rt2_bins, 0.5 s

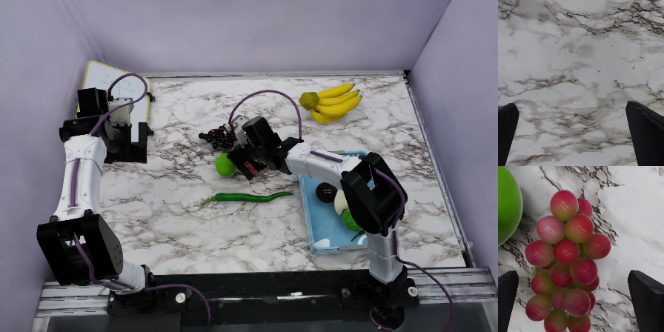R 393 13 54, 55 35 -76, 69 -71 17, 89. L 333 355 173, 46 -2 -89, -3 -100 1, 89. Camera -145 47 964, 49 -2 -87, -3 -100 0

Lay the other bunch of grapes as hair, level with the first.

0 129 127 118 128 129 129 0 128 128 128 128 128 128 0
